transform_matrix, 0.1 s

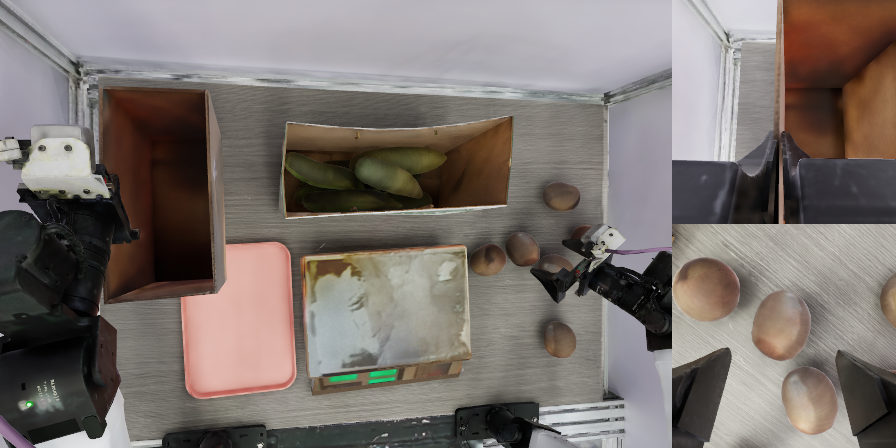R 377 -364 111, 50 43 -75, 63 -77 -2, 87. L 504 393 319, 81 5 -58, 4 -100 -3, 4. Camera 455 204 852, -1 -17 -99, 0 -99 17
right matrix: 0.590 0.634 0.500 0.377 0.470 -0.773 0.426 -0.364 0.657 -0.017 -0.754 0.111; gripper: 0.087
left matrix: 0.582 0.036 0.813 0.504 -0.007 -0.999 0.049 0.393 0.813 -0.034 -0.581 0.319; gripper: 0.004

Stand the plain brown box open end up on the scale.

right gripper: 0.088
left matrix: 0.632 0.103 0.768 0.457 0.026 -0.993 0.111 0.380 0.775 -0.050 -0.630 0.325; gripper: 0.000
